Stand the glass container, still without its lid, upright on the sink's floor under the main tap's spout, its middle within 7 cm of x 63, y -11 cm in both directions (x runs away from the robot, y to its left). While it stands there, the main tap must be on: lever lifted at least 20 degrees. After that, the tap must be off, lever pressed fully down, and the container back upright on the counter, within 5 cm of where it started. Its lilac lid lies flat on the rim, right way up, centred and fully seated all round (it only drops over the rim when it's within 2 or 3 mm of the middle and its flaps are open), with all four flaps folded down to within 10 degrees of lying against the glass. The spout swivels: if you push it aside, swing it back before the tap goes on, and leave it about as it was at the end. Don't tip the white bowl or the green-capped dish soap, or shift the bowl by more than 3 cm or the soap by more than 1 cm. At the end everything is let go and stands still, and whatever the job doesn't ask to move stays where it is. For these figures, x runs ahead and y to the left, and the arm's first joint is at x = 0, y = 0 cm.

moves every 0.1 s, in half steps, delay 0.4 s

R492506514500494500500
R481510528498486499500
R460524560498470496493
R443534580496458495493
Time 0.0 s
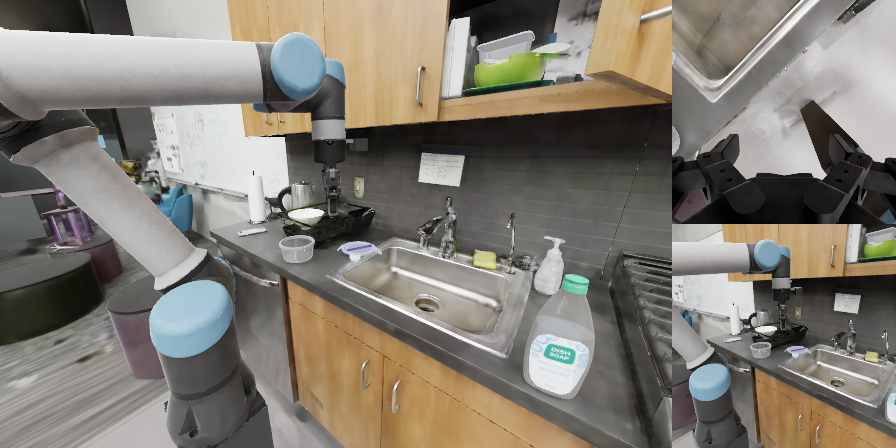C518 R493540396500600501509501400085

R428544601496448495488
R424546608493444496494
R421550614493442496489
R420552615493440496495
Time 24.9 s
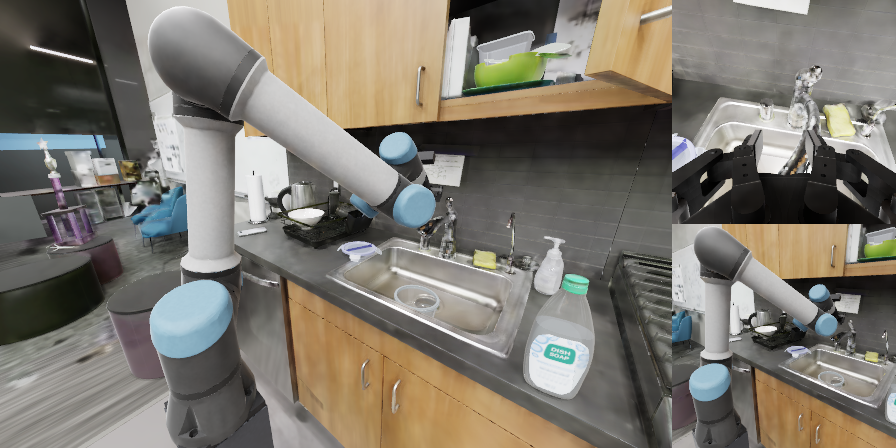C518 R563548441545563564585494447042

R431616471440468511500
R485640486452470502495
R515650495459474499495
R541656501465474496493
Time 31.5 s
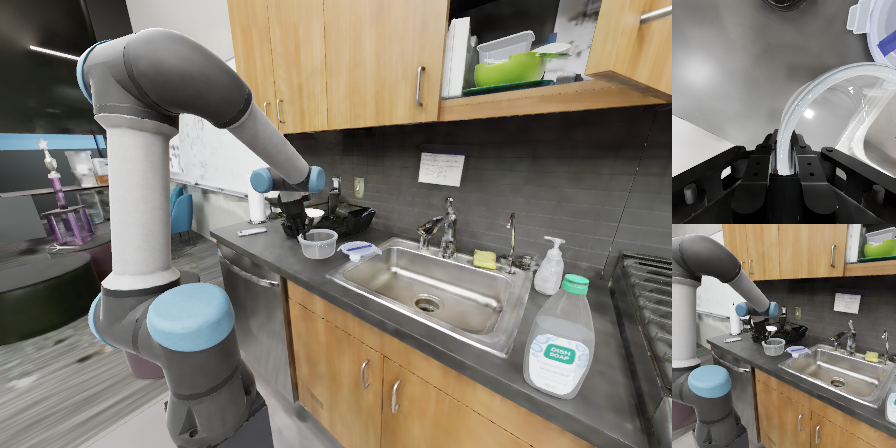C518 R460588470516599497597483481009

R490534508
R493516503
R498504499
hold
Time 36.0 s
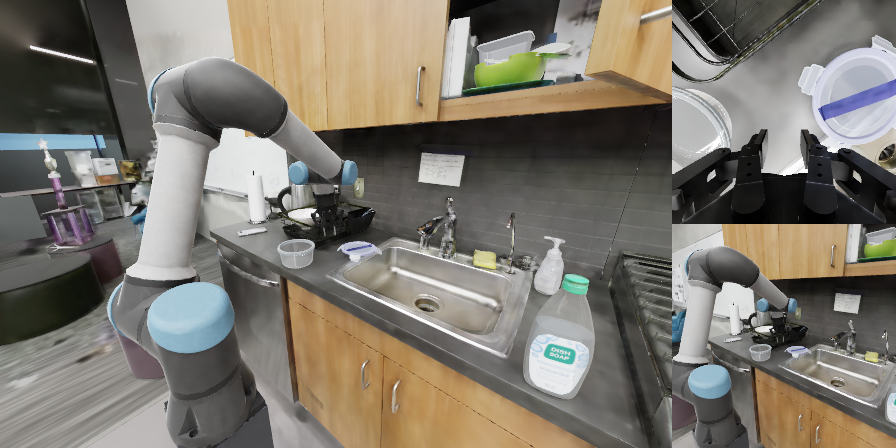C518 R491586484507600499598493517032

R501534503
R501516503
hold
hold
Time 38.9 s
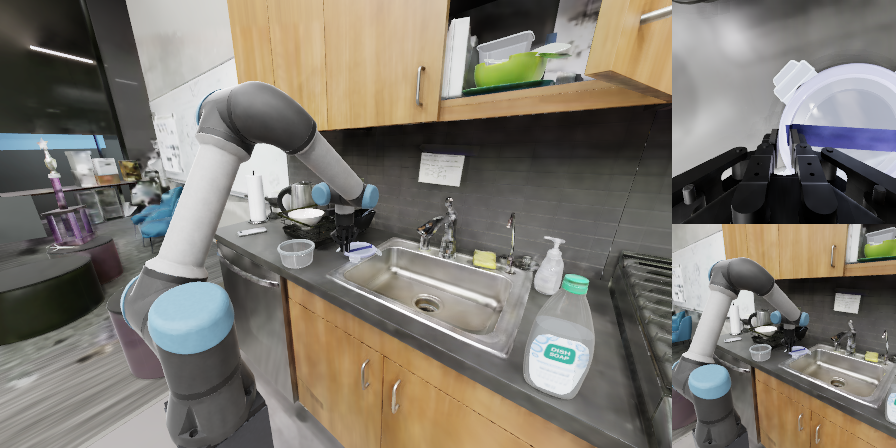C518 R503605485499600500588501547011

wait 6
R498480499
R495462497
R486420492
R480392486
R446392461
R416416441
R384452424
R376472424
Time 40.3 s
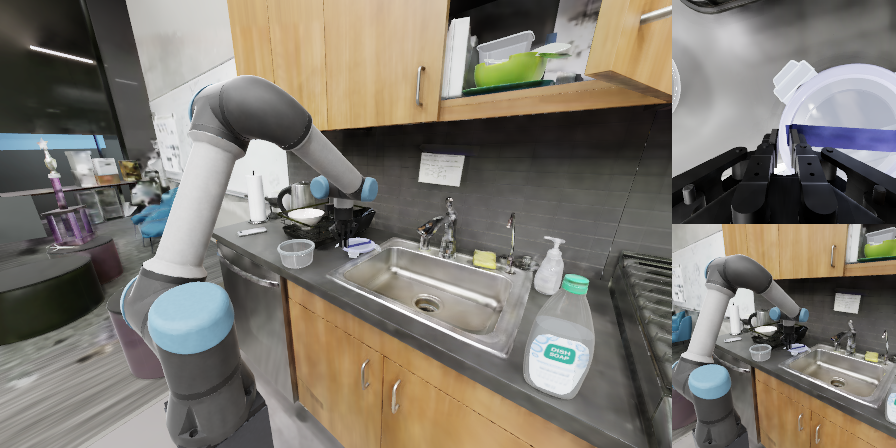C518 R502597484499600500588501547011

R369490446501516498490
R371494470501530498490
R376496505500556500490
R384498522500570500490
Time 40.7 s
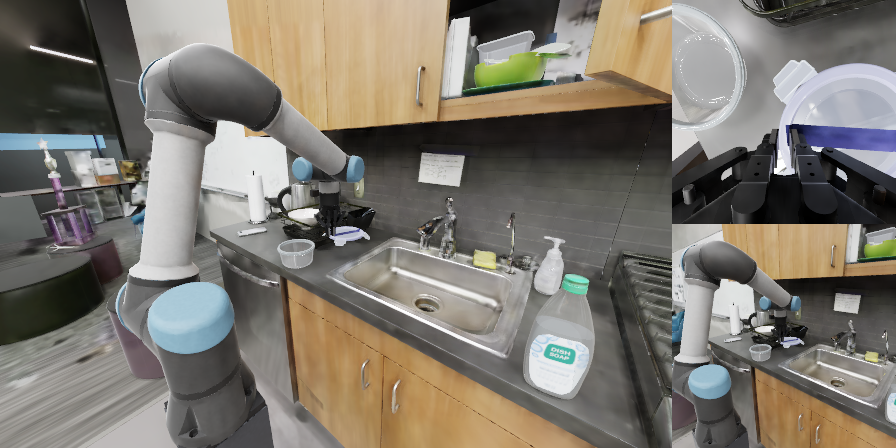C518 R486583473499600500588501547011

R387500545500582500490
R387504554500582500490
R398510554499574502490
R411516547497566501490
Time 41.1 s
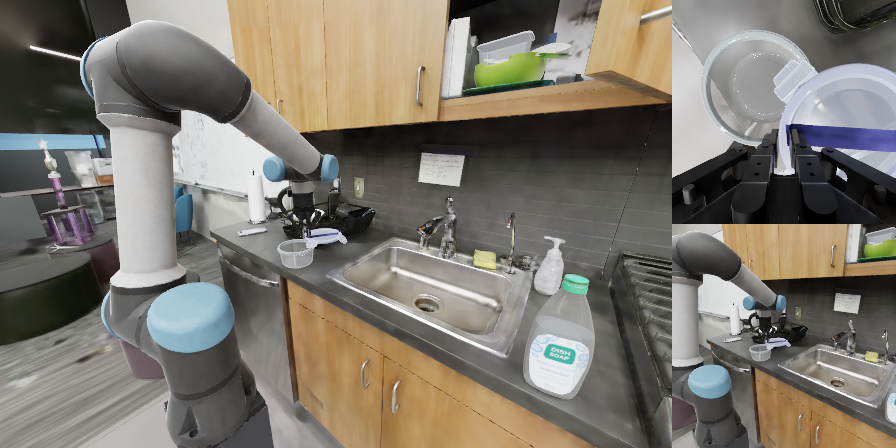C518 R463581469500600500596500527011

R449532528498538499490
R476546513498518499490
R499538502
R499520502
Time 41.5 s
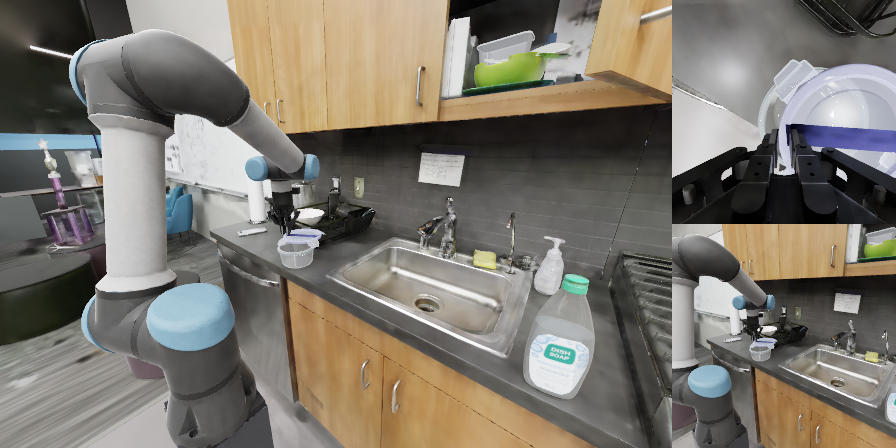C518 R444581478500600500598500478011

R500506500
R500506500
R500506500
R500504500
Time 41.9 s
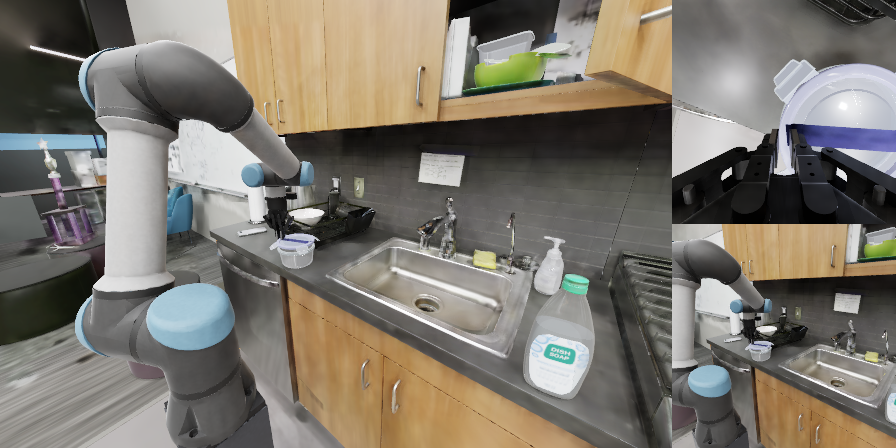C518 R439587481500600500594500466011

hold
hold
hold
R502508501
R503514502
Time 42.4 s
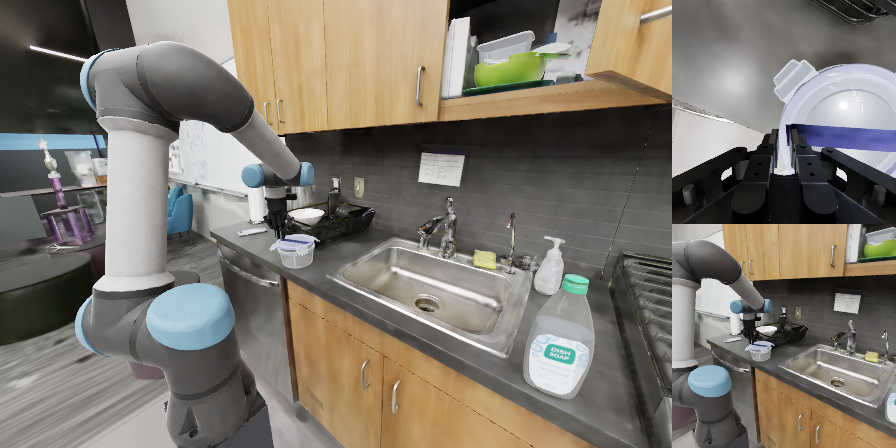C518 R439587481500600500594500466011

R503516502
R502514501
R501512498
R501512498
R501508498
R501506498
hold
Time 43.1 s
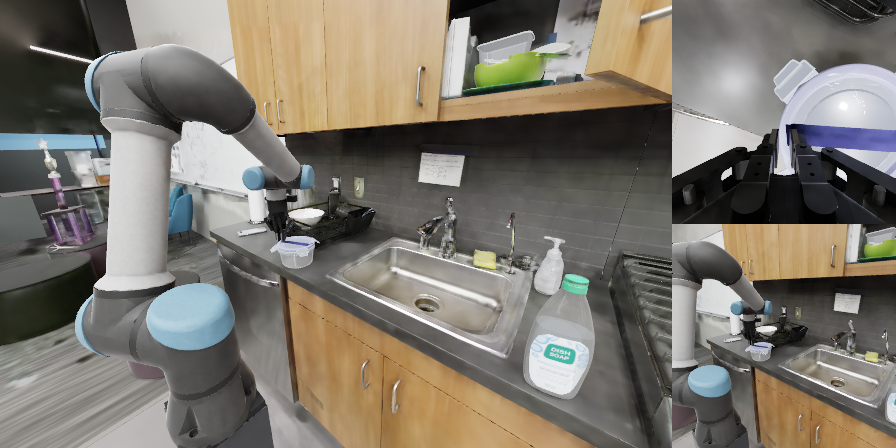C518 R439590481500600500594500466011

hold
hold
hold
R501500498500498500514
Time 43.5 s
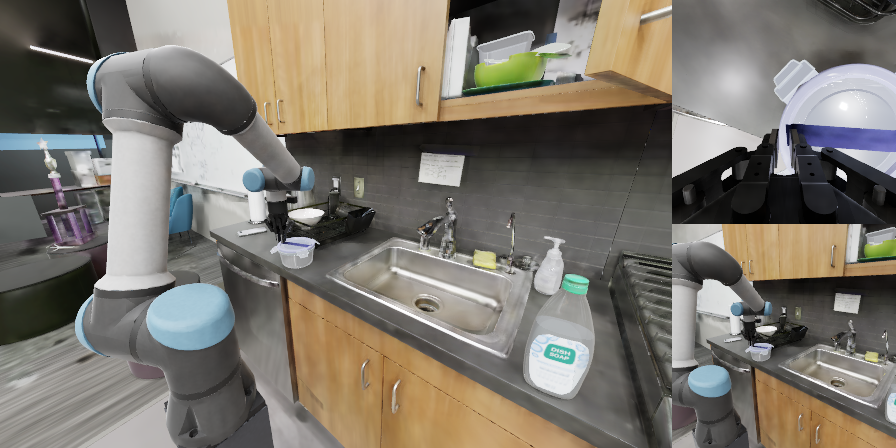C518 R439591481500600500594500466011

R500500500500498500511
R500500500500500500511
hold
hold
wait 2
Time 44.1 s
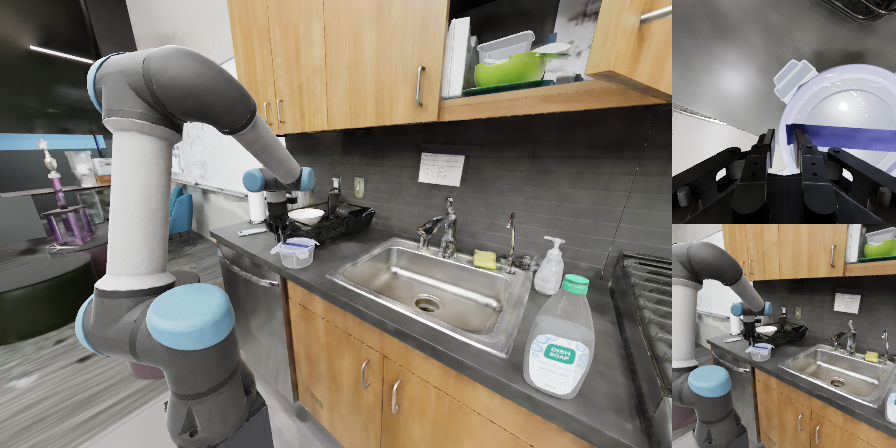C518 R439591481500600499594500467021

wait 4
R501480498
R499460497
R488462477513526501493
R479478457526554504493
R468496432538584506485
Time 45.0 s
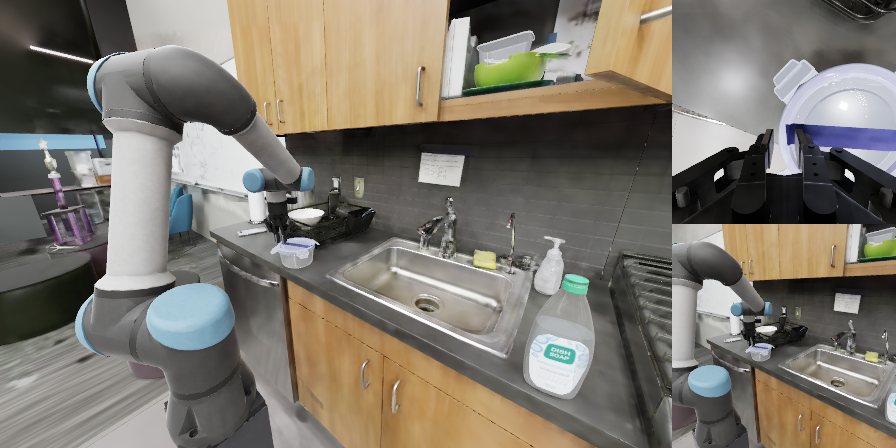C518 R439591481500600499594500466022

R466498424543594507491
R467510429540586507485
R473518440534574506493
R484536467519540504494
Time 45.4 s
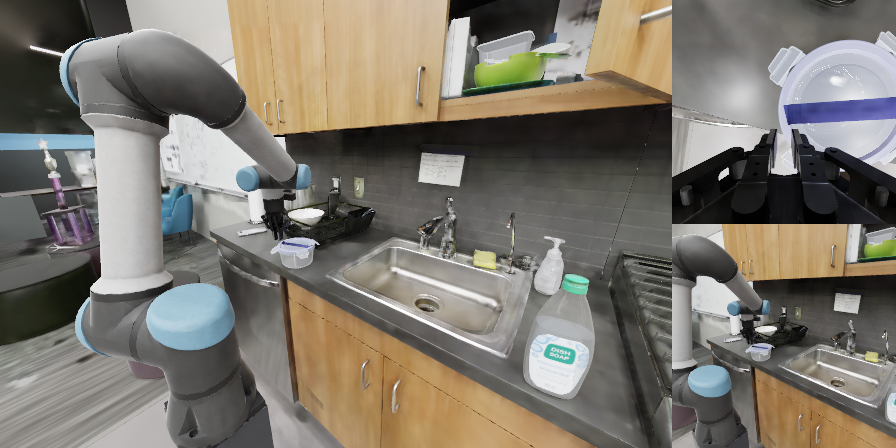C518 R437586476500600509585505448015

R493546484508518502500
R506546501
R513542505
R519534507
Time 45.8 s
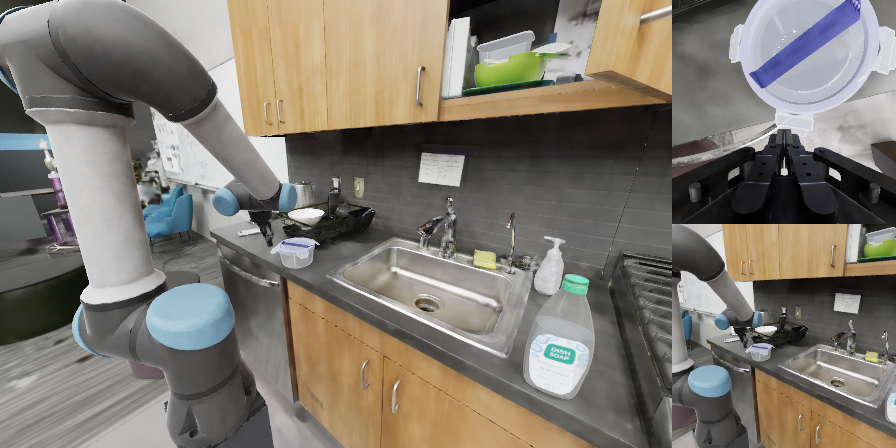C518 R432588464506595531549524416001

R518530509
R519522507
R516518507
R516512507
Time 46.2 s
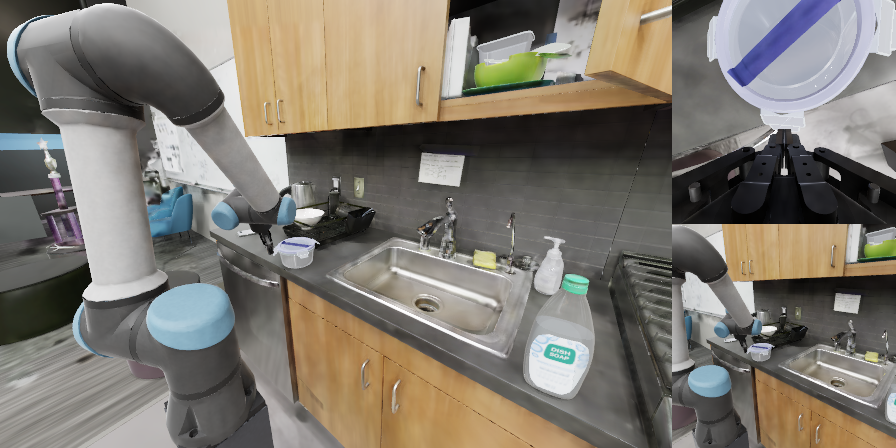C518 R433596464507594532546526415001

R516510507
R498496499
R477482491
R473440491
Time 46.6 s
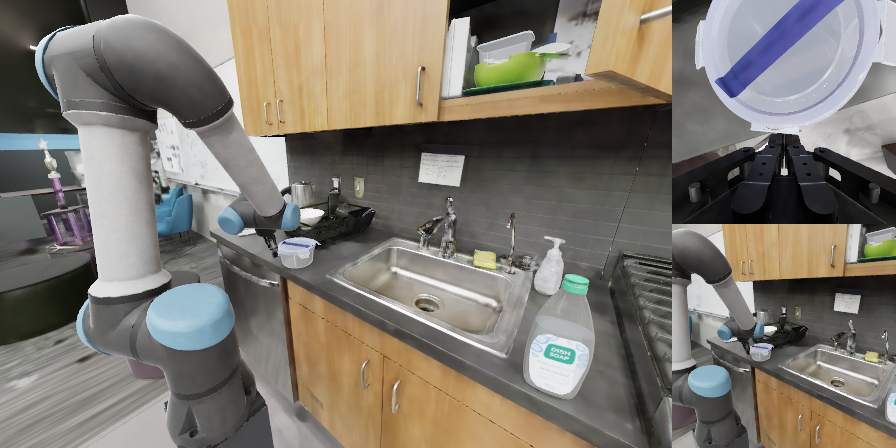C518 R436599465507594532546526415001

R484410493
R543420521494500510499
R595456545489500522499
R637488567486500531499
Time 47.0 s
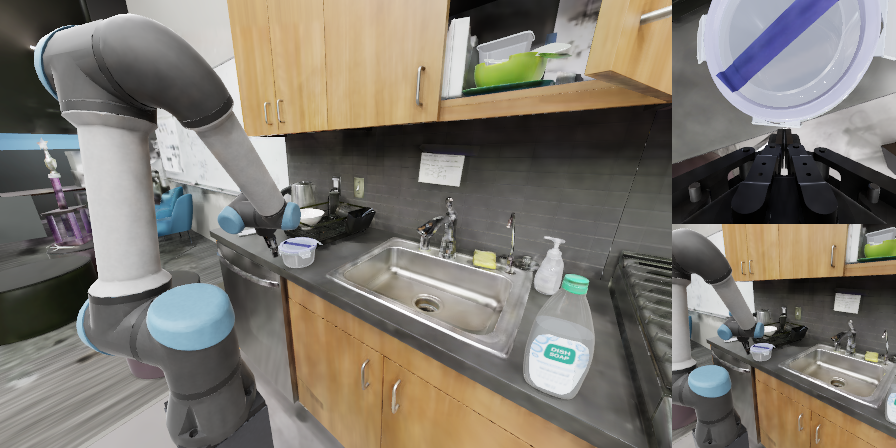C518 R435598465507595532546526415001

R638496566486500531499
R638500566485500533499
R638502566485500533499
R628512562487500530499
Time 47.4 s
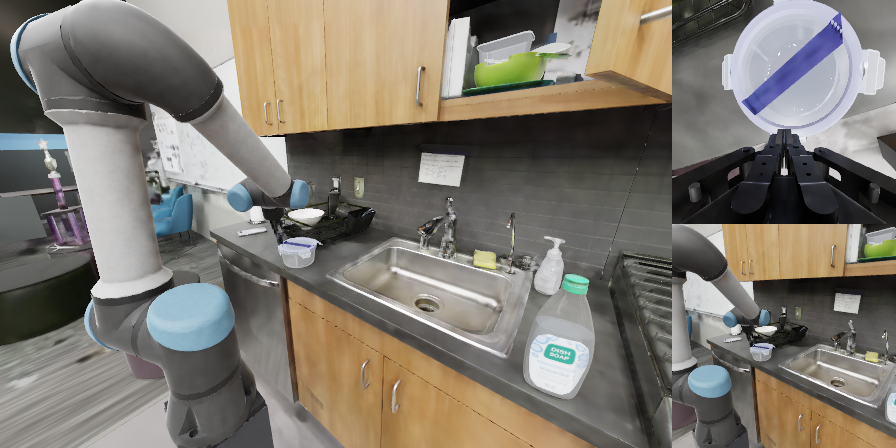C518 R445586469499596528544525414001

R619522559486500527499
R569540532493500516499
R530548516496500507499
R491548495
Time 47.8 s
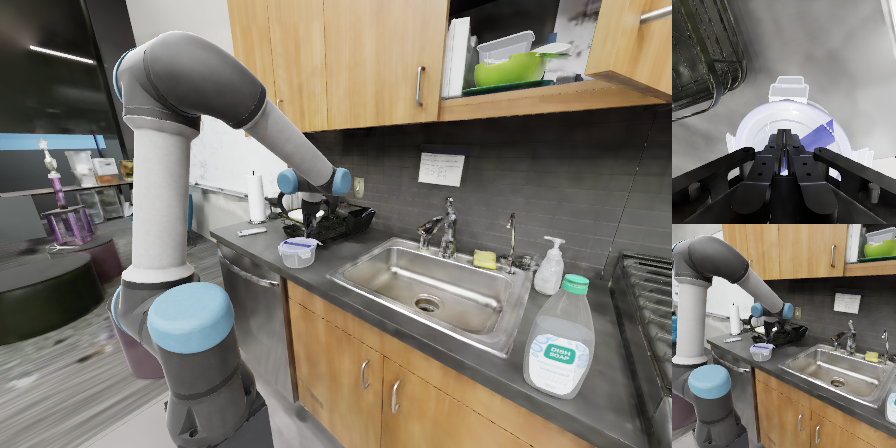C518 R469586481480596519538526411001

R487542495
R477534488
R472530488
R472522488
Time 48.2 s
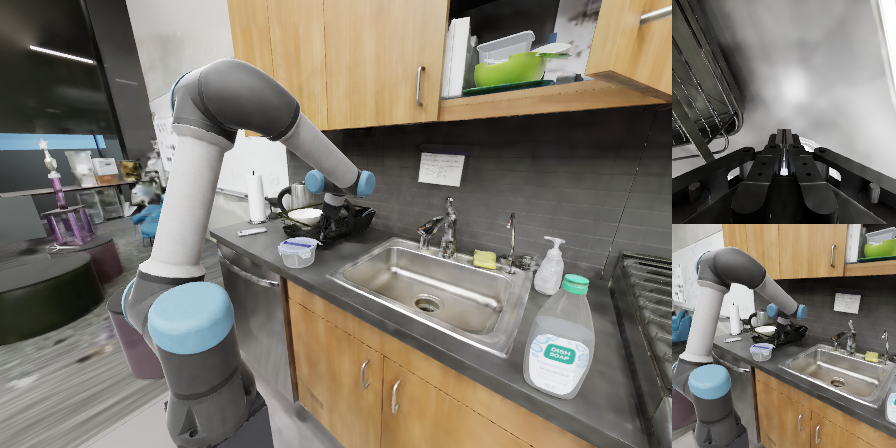C518 R481592487471595515536525410001

R474516489
R479510492
R479508492
R486502496
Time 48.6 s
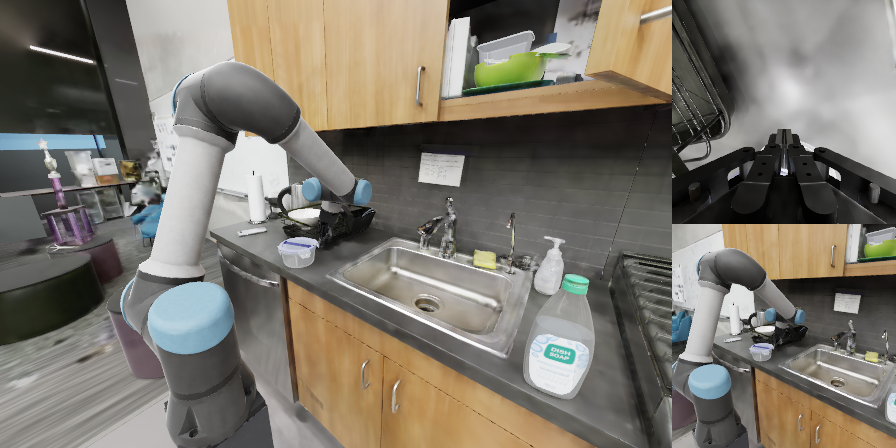C518 R478598485471595515536525410001

R491500499
R496498500
R496498500
R497498501
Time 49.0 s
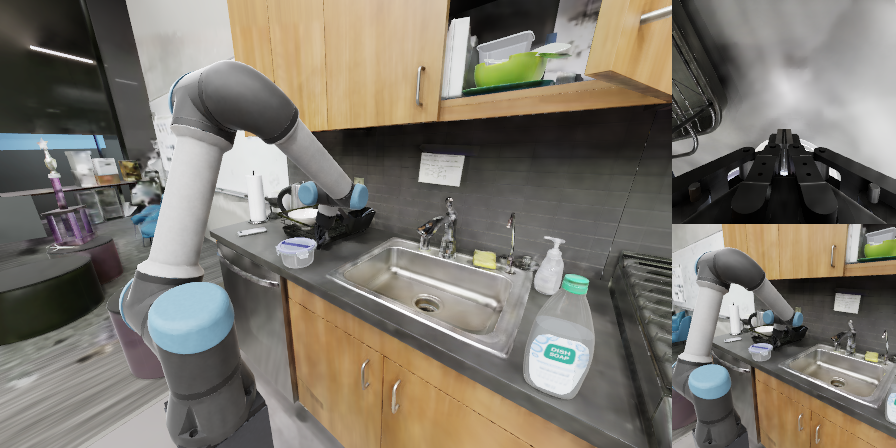C518 R475600483471595515536525410001

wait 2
R509488505
R522476511
R521438512
R512410512
R483422513496468491499
R461456519493436480499
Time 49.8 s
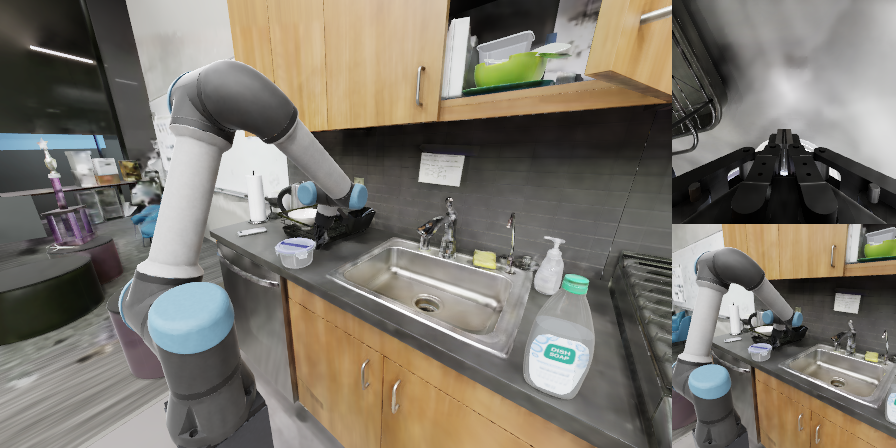C518 R475599484471595515536525410001

R439488524490408471499
R435498527489406468499
R432504529489404468499
R433504527488404470499
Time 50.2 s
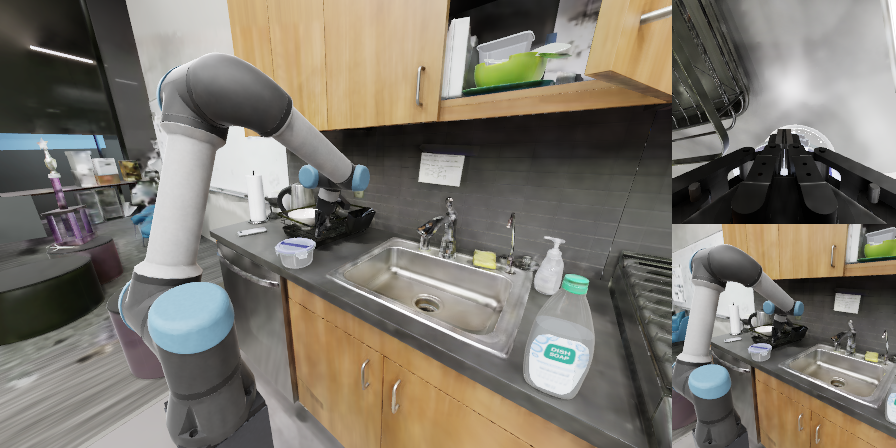C518 R475587486473596511546523414001

R430504528488404470499
R432504529486404469499
R432506529489404468499
R435506531489404468499
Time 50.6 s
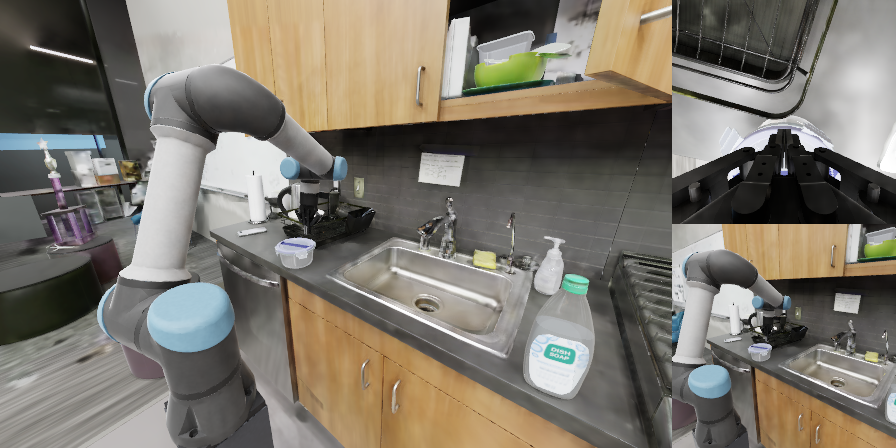C518 R463586491491599493589505454001

R445518526490420473499
R455530520490436478499
R477544507494468490499
R490550501498486496499
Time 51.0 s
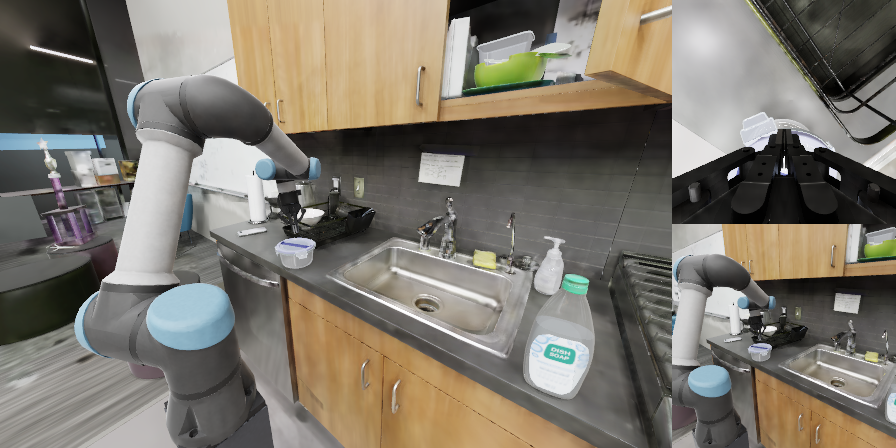C518 R451586496517598489598484513001

R506550490
R509546485
R512538479
R513532478
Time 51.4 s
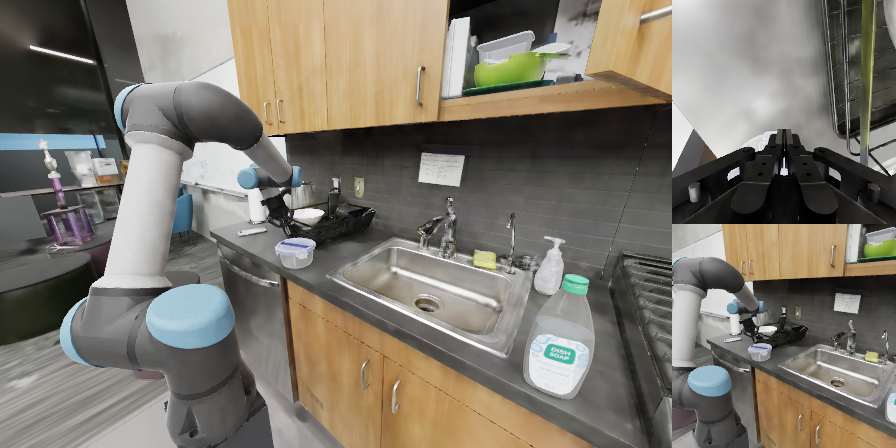C518 R443590499532595493585474546001

R513526478
R512518479
R511512481
R511510481
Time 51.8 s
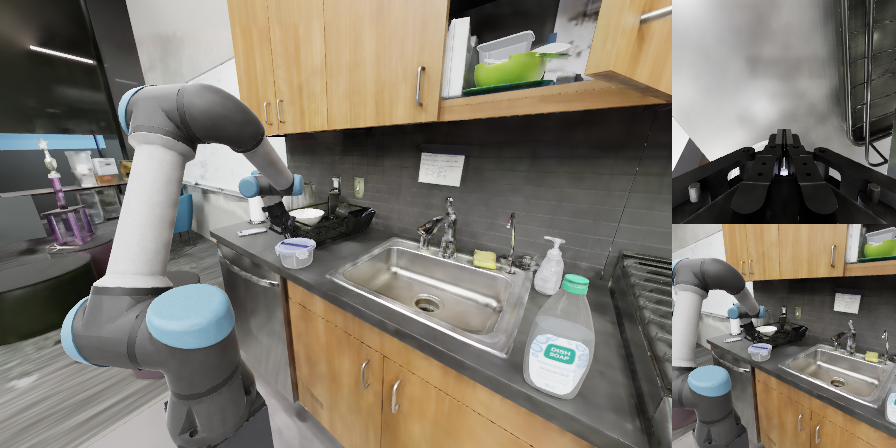C518 R444597497532595494585475546001

R502496501
R493482524
R491440527
R496412514
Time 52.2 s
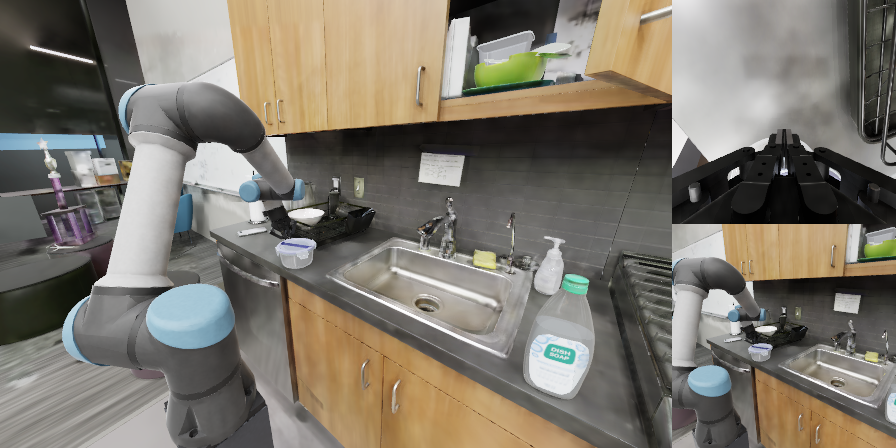C518 R446600493532595493585475546001

R523424453511500504499
R547456405522500511499
R567488363531500514499
R569492364531500514499
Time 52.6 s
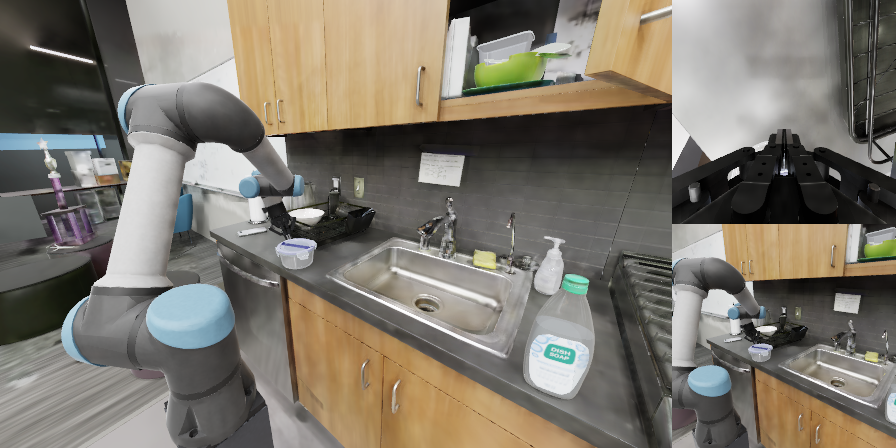C518 R445594496532595493585475546001

R568500361531500514499
R567500363530500516499
R564510373530500513499
R559520381528500512499
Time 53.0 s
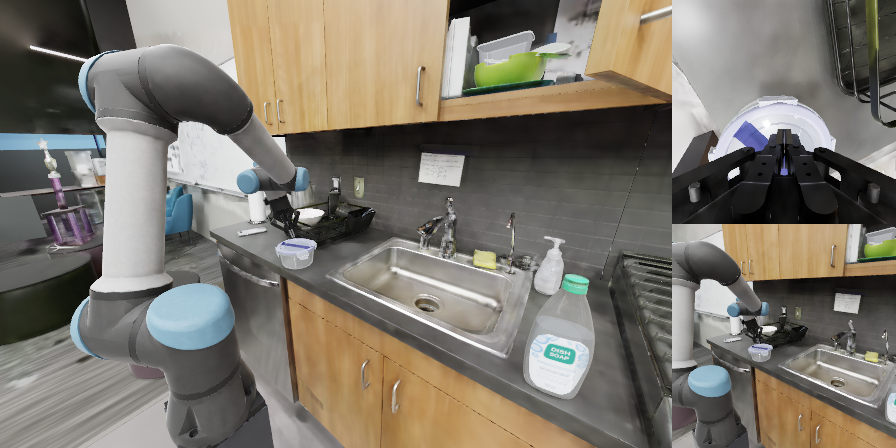C518 R452586479526596506587474543001

R536536428516500507499
R516546470507500504499
R498548508
R495544513
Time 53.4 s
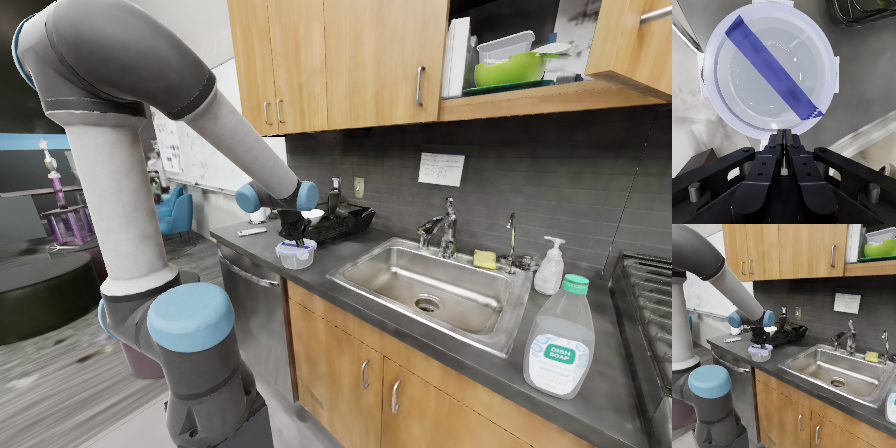C518 R464587455517596524589475538001

R490532520
R488530523
R488520523
R490518520
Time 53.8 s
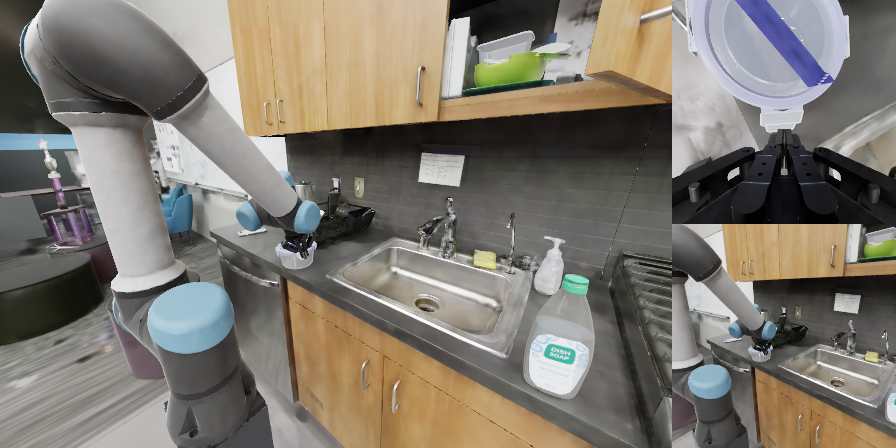C518 R467594450515594529590475537001

R493510519
R493510519
R492506521
R492504521
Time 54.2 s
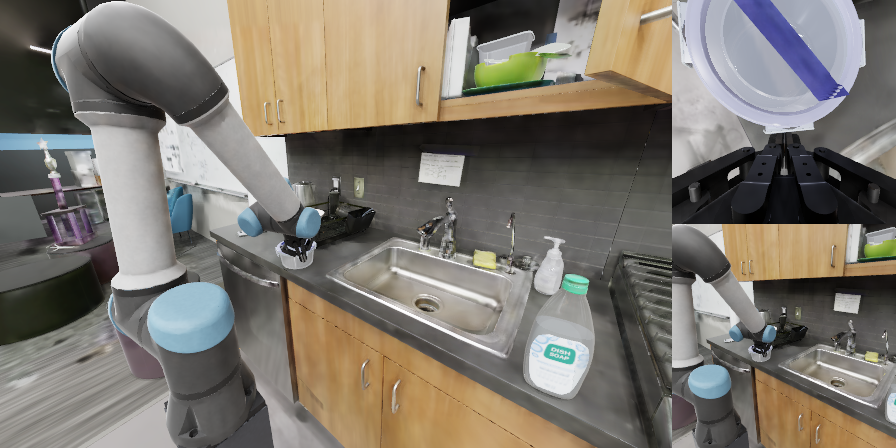C518 R464599454514595529590475537001

R496502514
R500502507
hold
hold
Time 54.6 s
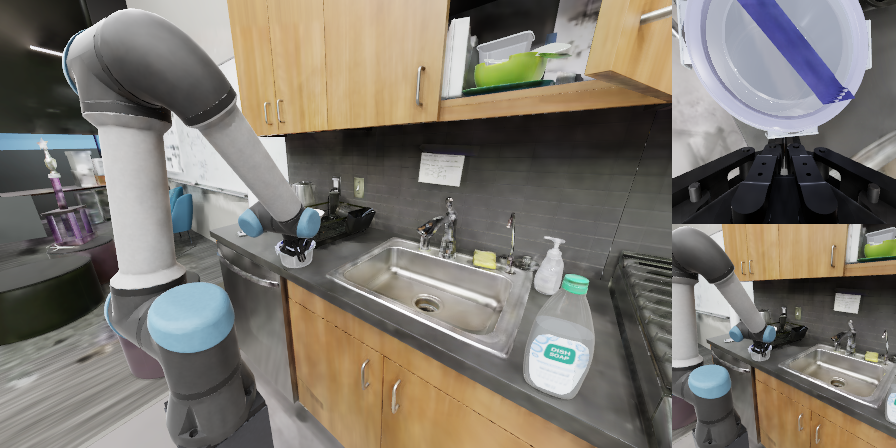C518 R463600457514595529590475537001

R506492490
R510482480
R514452473
R513430475
R521406503489510507521
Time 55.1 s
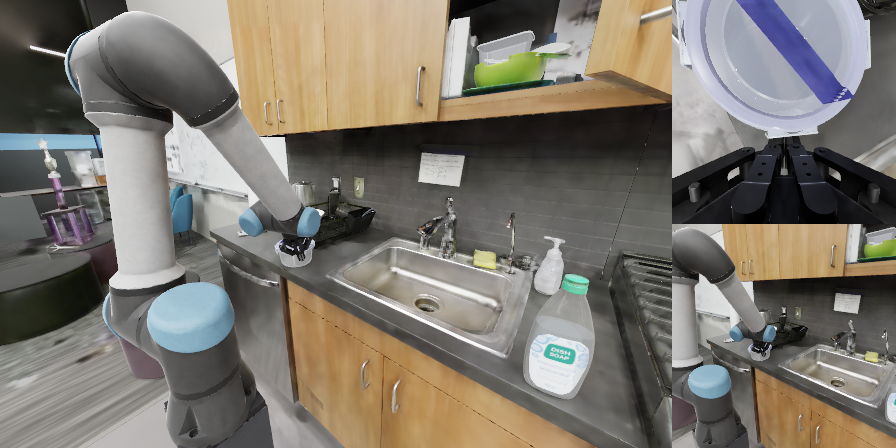C518 R462600458515594529590475537001

R529398529476520516521
R539402556465530523540
R540418561462532524536
R532444552470526519537
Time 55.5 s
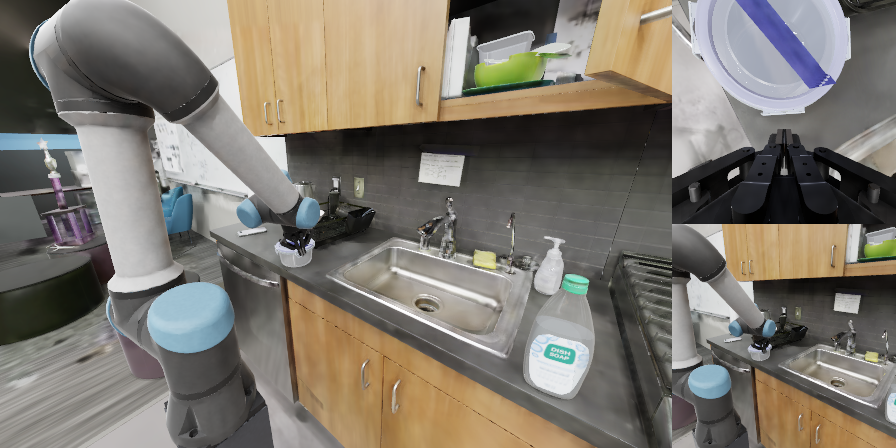C518 R464591454514595528590476536002

R524462538477518514525
R510484515489508507513
R507494509495504504500
hold
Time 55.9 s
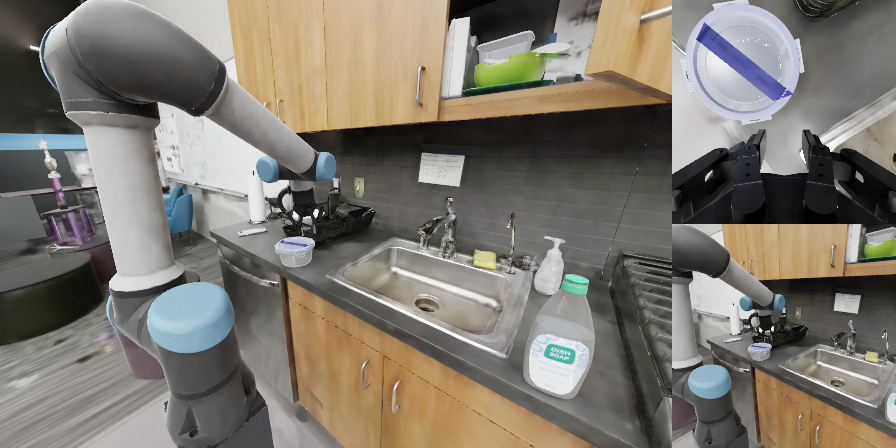C518 R471575463504600507597494523041

hold
hold
hold
hold
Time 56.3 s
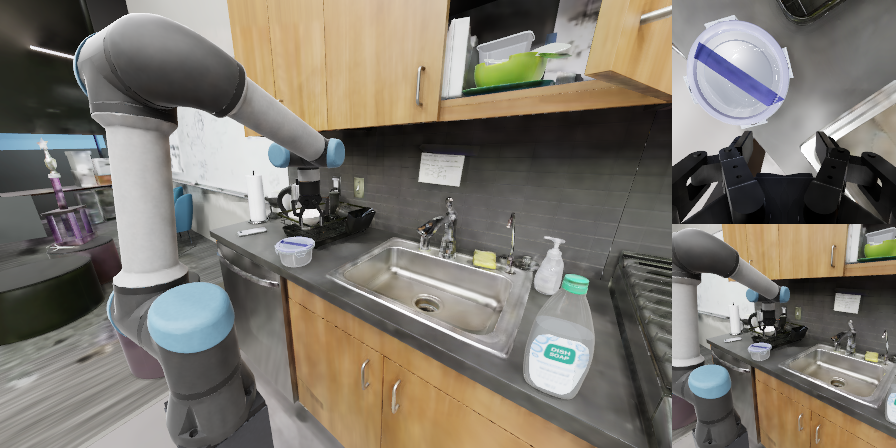C518 R472571467500600500598500518060

hold
hold
hold
hold
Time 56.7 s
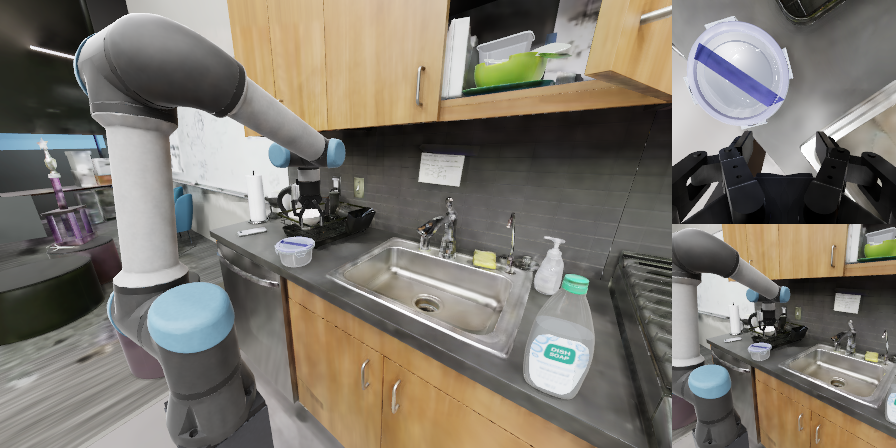C518 R473571467499600500598501518060

hold
hold
hold
hold
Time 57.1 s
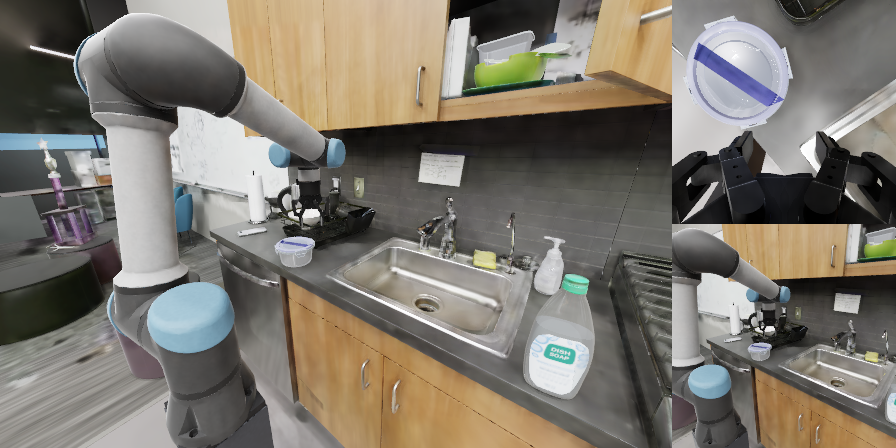C518 R473571467499600500598501518060

hold
hold
hold
hold
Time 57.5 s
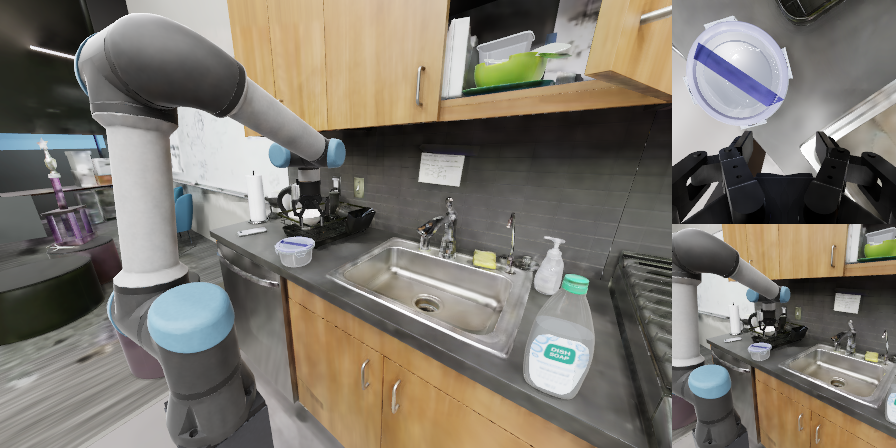C518 R473571467499600500598501518060

done
